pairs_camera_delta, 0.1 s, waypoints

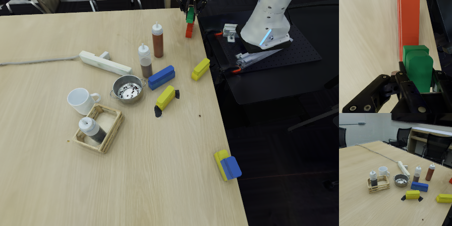R 102 -464 817, 3 47 88, 97 20 -13, 31. Camera 621, 1 -45 -89

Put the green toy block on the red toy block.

position x=+2 y=-17 z=+10 rotation rx=+0.8 ry=-0.7 rz=+0.8 grip=-31
